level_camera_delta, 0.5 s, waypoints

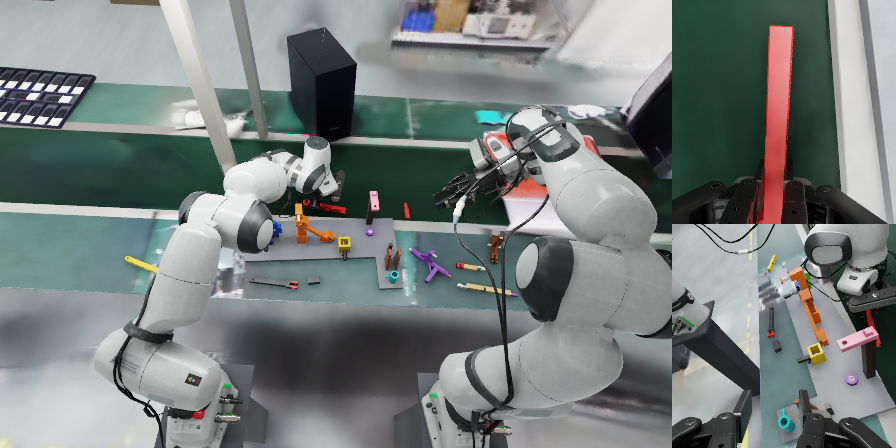R 307 830 596, -77 63 -10, 16 34 93, 43. L -43 1189 825, -1 100 1, -19 1 -98, 17. Camera 1185, 2 85 53, 100 -2 0

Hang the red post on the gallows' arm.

R500500499500500501501 L528375478495528524483
